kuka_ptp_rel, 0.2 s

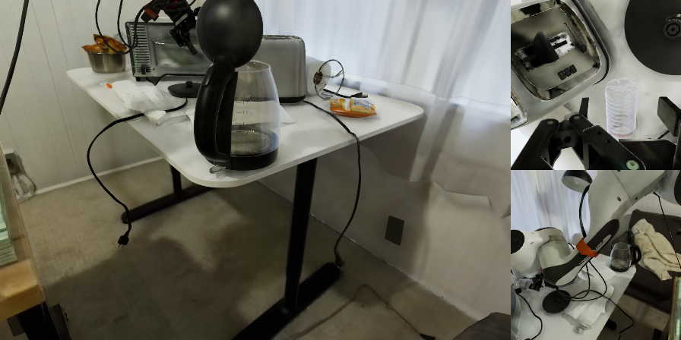R joints 37 39 -7 -91 -41 130 37, 670 297 140, 41 -39 -83, -29 81 -52, 74. Camera 117 -645 273, 57 67 -47, 77 -63 3

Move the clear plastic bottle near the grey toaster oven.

PTP_REL {A1 -0.45, A2 -0.22, A3 0.45, A4 -0.34, A5 -0.31, A6 0.42, A7 -0.14}
GRIP(73.7)
